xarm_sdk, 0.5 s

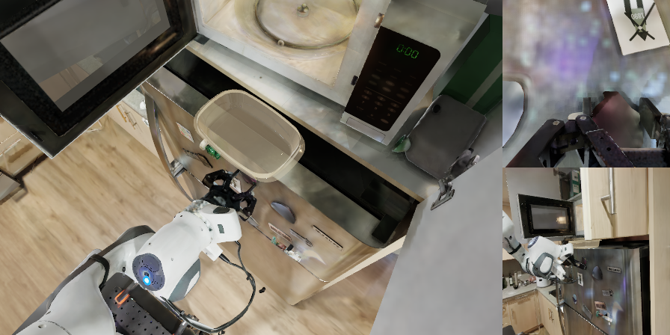R 565 -80 -189, 86 4 -51, 9 97 23, 50. Camera 297 -289 547, 37 26 -89, 58 -82 0
arm.set_servo_cartesian([564.8, -80.2, -189.0, 156.2, 56.1, 154.9])
arm.set_gripper_position(484)

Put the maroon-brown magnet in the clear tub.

arm.set_servo_cartesian([484.5, -77.9, -105.9, 168.3, 51.6, 166.9])
arm.set_gripper_position(345)
